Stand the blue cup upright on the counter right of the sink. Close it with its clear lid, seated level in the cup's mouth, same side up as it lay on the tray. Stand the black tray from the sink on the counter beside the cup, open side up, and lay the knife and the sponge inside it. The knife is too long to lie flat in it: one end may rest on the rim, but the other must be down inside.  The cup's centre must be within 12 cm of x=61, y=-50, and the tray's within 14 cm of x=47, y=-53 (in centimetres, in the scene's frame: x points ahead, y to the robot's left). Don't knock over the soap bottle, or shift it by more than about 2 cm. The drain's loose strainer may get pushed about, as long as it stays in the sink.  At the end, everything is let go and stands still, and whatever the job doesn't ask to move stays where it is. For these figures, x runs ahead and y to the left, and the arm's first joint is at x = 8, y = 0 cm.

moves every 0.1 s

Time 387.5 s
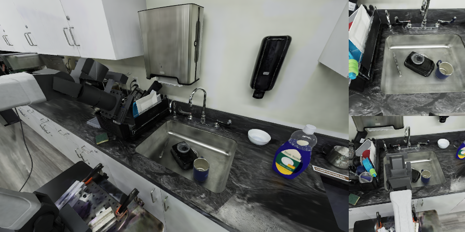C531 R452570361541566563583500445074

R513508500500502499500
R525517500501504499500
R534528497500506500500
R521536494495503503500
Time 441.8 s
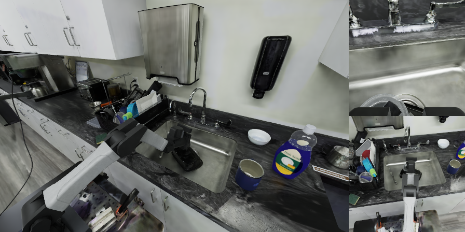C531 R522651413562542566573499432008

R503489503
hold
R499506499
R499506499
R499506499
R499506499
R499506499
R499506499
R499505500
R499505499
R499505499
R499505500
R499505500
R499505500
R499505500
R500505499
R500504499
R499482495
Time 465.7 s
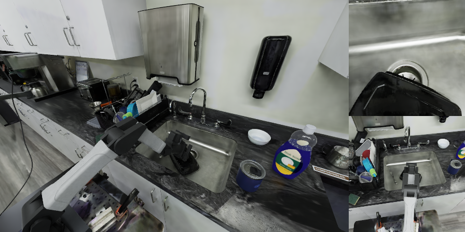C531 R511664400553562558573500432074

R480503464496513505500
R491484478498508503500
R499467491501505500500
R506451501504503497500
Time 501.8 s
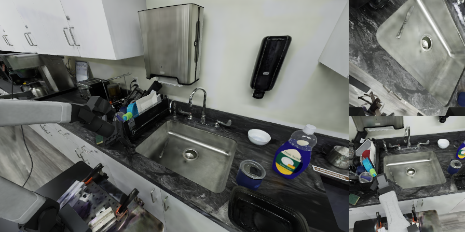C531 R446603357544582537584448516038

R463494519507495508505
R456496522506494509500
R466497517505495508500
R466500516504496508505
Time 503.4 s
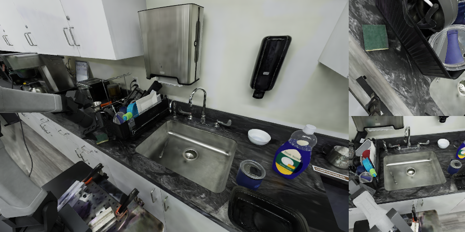C531 R405606381509584553589470533059

R461498517504494509505
R455498521504493510500
R464498514503494508500
R464499513502494509505
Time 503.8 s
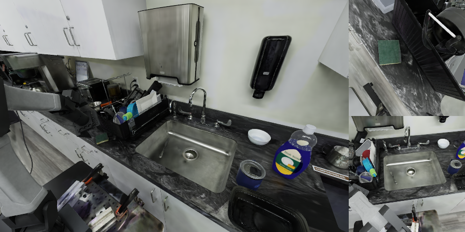C531 R395607387500583555589475538064

R461499515503494509505
R455499520503493510500
R463499513502494508500
R465503514502494508500
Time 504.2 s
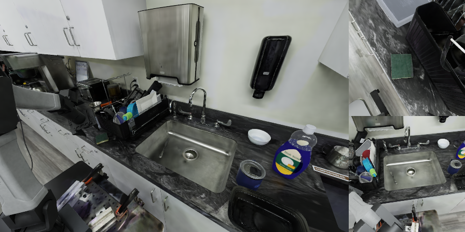C531 R385608394491581557588480542068

R465506517502495508500
R461509519502494508500
R464517518501494507506
R469523518501495506506
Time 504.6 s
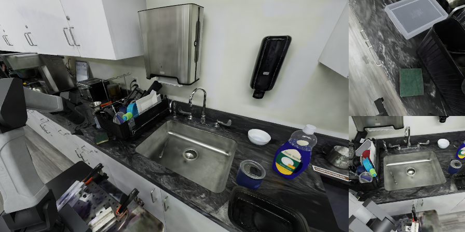C531 R376614401483579559587484546072

R476522515500497504500
R481524512499498503500
R483522512
R485519512
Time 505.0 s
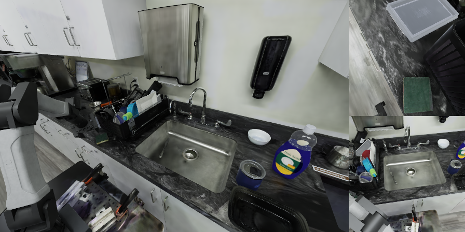C531 R372623407481579558587486547074

R487513507
R488510505
R488507505
R489507505
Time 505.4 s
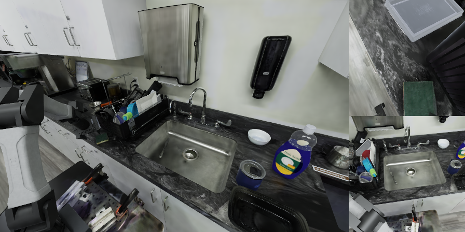C531 R371628409481579558587486547074

R489508503
R490506502
R490504502
R491503502
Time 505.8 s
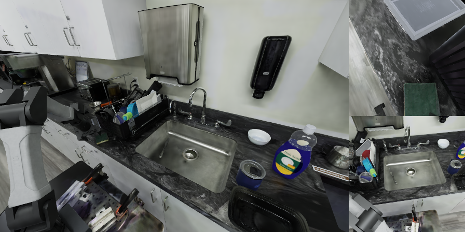C531 R371632410481579558587486547074

R491504502
R492505501
R492503500
R492500499
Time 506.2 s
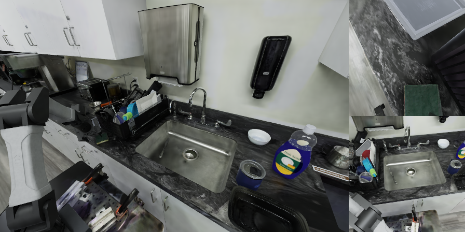C531 R371634411481579558587487547074

R492497500
R492496500
R492496500
R492497499
R493497500
R494497500
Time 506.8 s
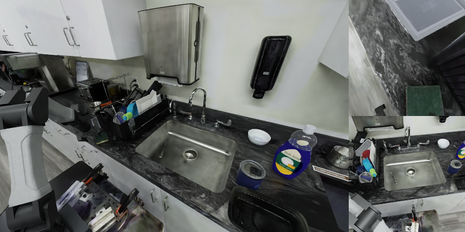C531 R369634411480579558587487548074

R497498500
hold
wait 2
R498501501500499500500
R496503502499498500500
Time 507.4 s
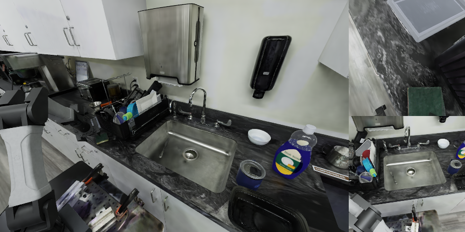C531 R369633411479578558587488548074

R496504503498497501500
R497508500497498500500
R500513495496498499500
R502514494496499499500
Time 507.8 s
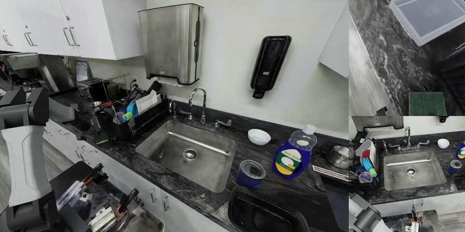C531 R367634413477578558586489549074

R502514494496499498500
R503515494496499498500
R503514494496499498500
R503514494496499498500
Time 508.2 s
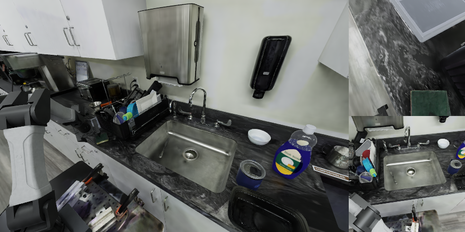C531 R367636412477580556586490550074

R503514494496499498500
R503513494497499498500
R503513494496499498500
R503514494496499498500
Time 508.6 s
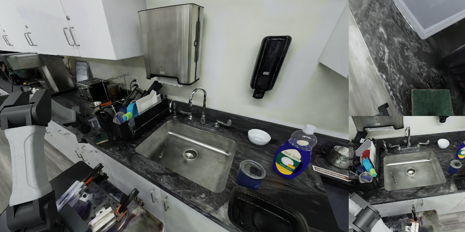C531 R368638411478580555586490550074

R503515494496499498500
R503516493496499498500
R500500500500500500500
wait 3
R497502495
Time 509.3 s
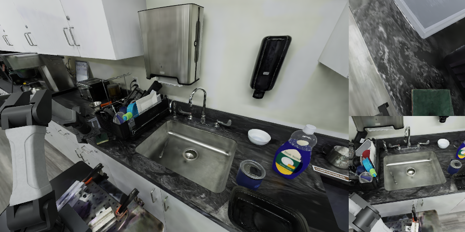C531 R367638411478581555586490550074

R495502490
R492502485
R493504477
R494503473497501499500
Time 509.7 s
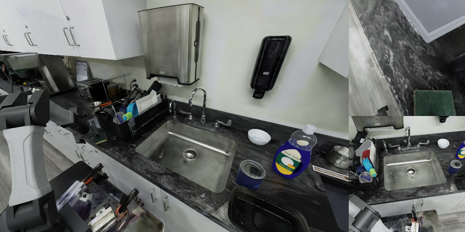C531 R364638411477579557586489551074

R493503470497501499500
R497503475497501499500
R501503481497501499500
R504485493501502501500
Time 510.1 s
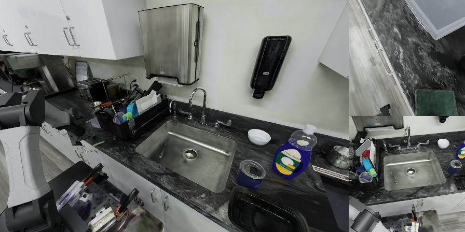C531 R362638407476579556585489551074

R504467503505502502500
R511471507506501498500
R518480510506501494500
R518489508504501493500
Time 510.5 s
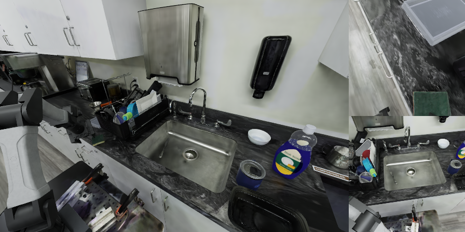C531 R361634408476577558585488551074

R520494509504501491500
R523495511504501490500
R525497512504501490500
R524499511503501491500
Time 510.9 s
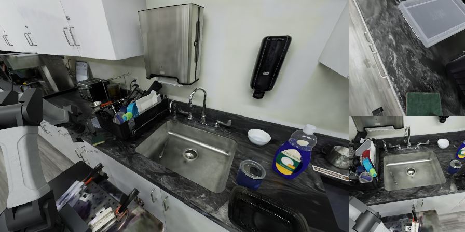C531 R364633410479577561584482552074

R521504507502502492500
R516508505501502494500
R514511503500502495500
R513514501500501495500
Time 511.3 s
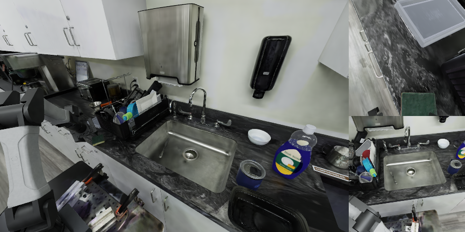C531 R366633411481576562583479551074

R513514500500501496500
R513512499499501496500
R514513496498502495500
R514513495497502495500
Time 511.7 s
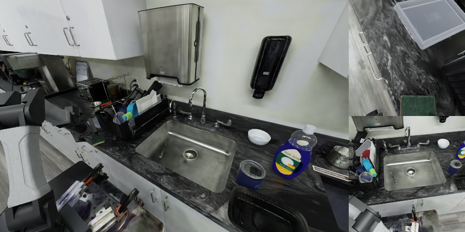C531 R365634412481575563583479551074

R514512495498502495500
R514511496498502496500
R514511496498502496500
R512511495498501496500
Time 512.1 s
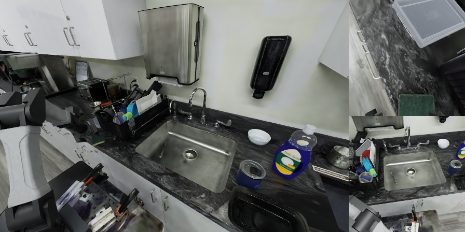C531 R367635412483576563583477550074

R510509495498501497500
R506507495
R503504497
R501502498
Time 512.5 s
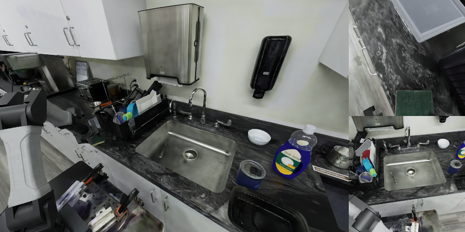C531 R369636412485577562583476550074

hold
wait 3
R502500502502499501500
R505500505504499503500
R506500506505499504500
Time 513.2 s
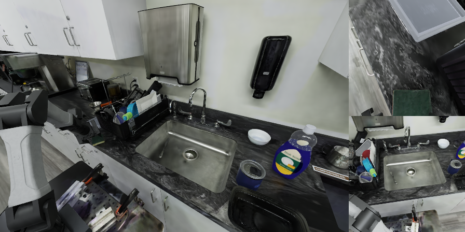C531 R371637412485575565584475548074

R505498506505498504500
R501497505504497504500
R499496505504496504500
R498496506505496505500
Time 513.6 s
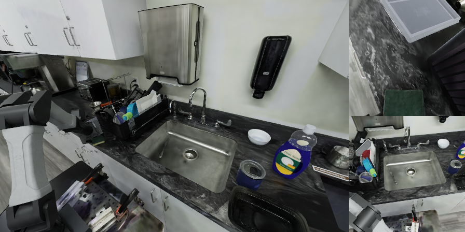C531 R373637414483571569584474547074

R498496505505496504500
R497497502503497503500
R496497500501497502500
R494496500501497502500
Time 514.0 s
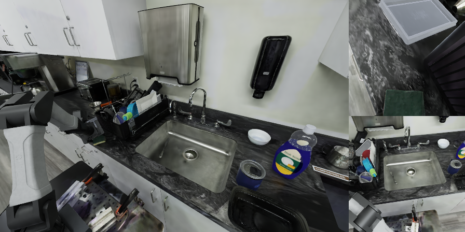C531 R374637415482569570584474547074

R494496501500497502500
R494496500500497502500
R494496501501498502500
R495496501
R497496501
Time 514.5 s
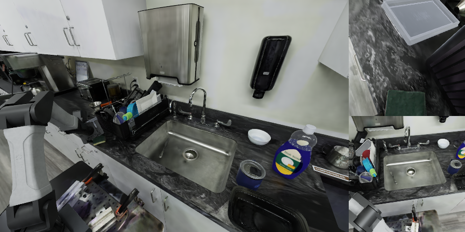C531 R373638415480569570584475548074

R498496501
R498496501
R499497501
R499497501
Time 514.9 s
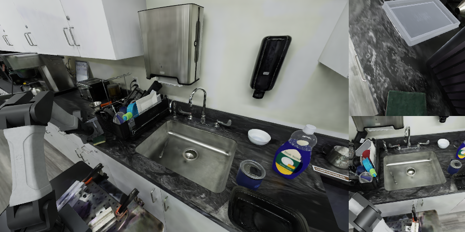C531 R373637415479568570584476549074

R499497501
R500497500
R500497501
R500497501
R500497501
R500497501
R500497501
R500497501
R500497501
R500497501
R500497501
R500497501
R500498501
R502496499501500503500
R504495497502500506500
R504496495502500507500
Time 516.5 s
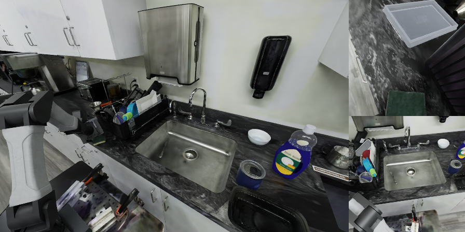C531 R373636415478566572584476548074

R505497494502501507500
R505499493501501508500
R504499493501501508500
R502500495500500506500
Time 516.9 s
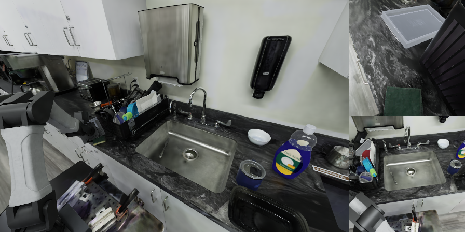C531 R375635413475562574586480546074

R501501497499500504500
R499501498
hold
hold
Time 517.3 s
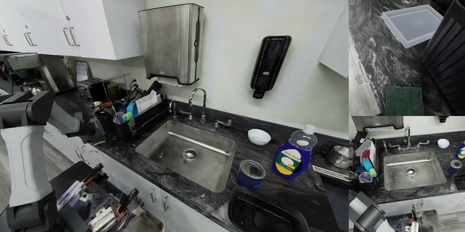C531 R375635413474562574587482546074

hold
hold
hold
hold
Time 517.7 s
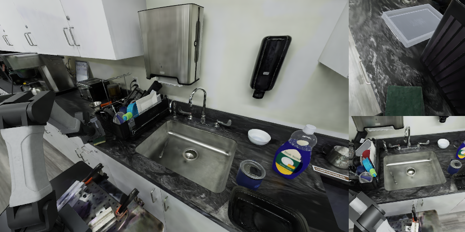C531 R375635413473562573587483546074

hold
hold
R501503497499500501500
R501506494498500502500
R502511493496500502500
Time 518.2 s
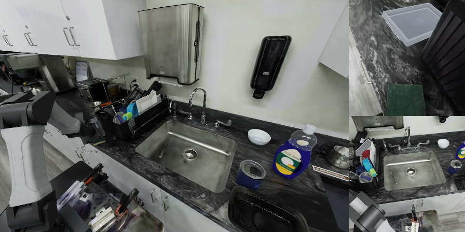C531 R375636412472563573587485546074

R501512493496500501500
R500512494496500501500
R500515493496500500500
R501517493496500499500
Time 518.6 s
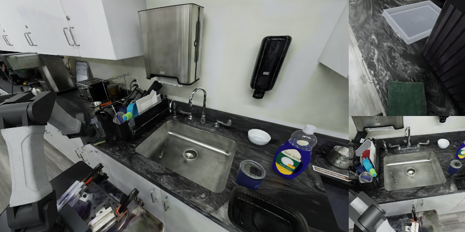C531 R376637411471563572587487547074

R501519493495500499500
R501521493495500499500
R501522493495500499500
R501522493495500499500
R501522493495500499500
R501522493495499499481
R502522493495500498481
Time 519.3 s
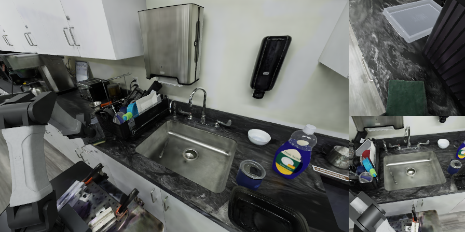C531 R375638410470563572587488547056

R502519494495500498494
R504517494495501498505
R504515495496501498500
R504516495496501498500
R504516495496501498500
R504515495496501498500
R504515495496501498500
R504515495496501498500
R504515495496501498500
R504515495496501498500
R504515495496501498500
R504515495496501498500
R504515495496501498500
R502515492496501498500
R501515489496501498500
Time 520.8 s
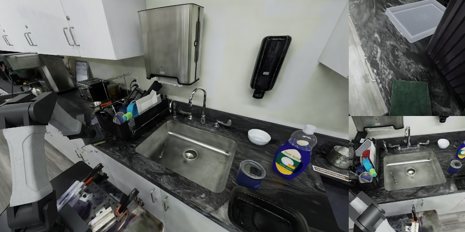C531 R375638410469563571587488548055

R499516486496501498500
R498516483496501497500
R498515481495502497500
R497515479494502497500
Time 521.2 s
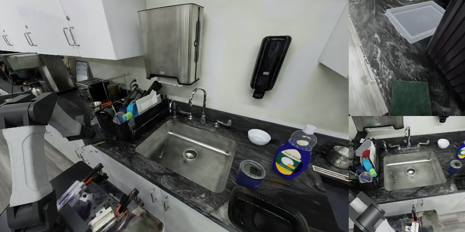C531 R374638410470562573587487547055

R498515480494501498500
R498515480493501498500
R498498488497501500500
R498481495501501501500
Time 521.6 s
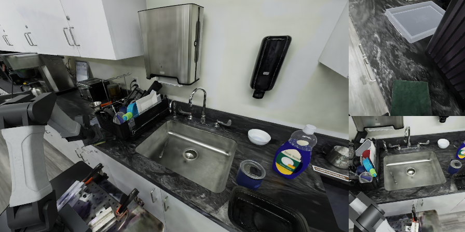C531 R374638409471562573587486547055

R497476497502501501519
R496471502504500501519
R493474507503500500507
R491477509502501499500
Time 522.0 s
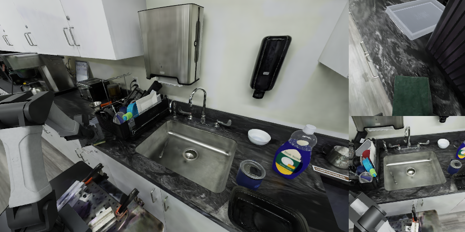C531 R375638407471565571588488547074

R489479514502501498500
R486477519503501498500
R487478519504501499500
R490484516505501500500
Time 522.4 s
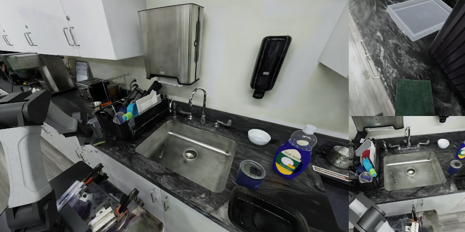C531 R373636408473567569588487547074

R493491512504501499500
R494496510503501499500
R494498511504500499500
R493496511504500500500
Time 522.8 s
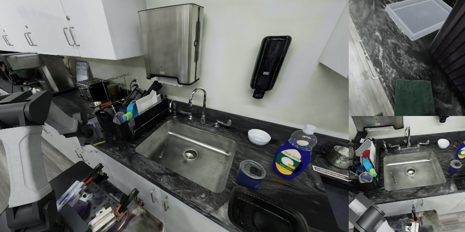C531 R373637408473567570588487546074

R493493510504500500500
R493492509503500500500
R494492509503500499500
R494492509503500499500
